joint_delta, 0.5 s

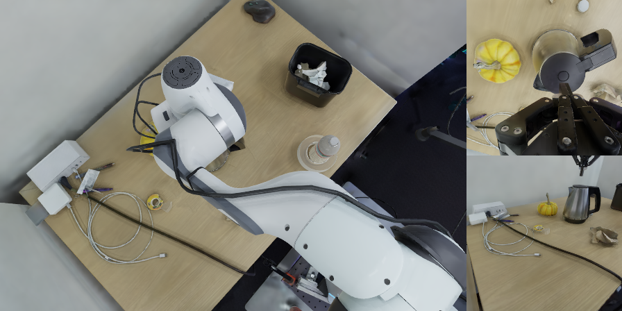R joints 27 15 -31 -100 11 112 -120, 627 -6 244, 1 2 -100, -93 -36 -1, 0. Camera 397 114 1069, 14 -16 -98, -75 -67 0

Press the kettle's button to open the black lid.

R501493502492484500518500
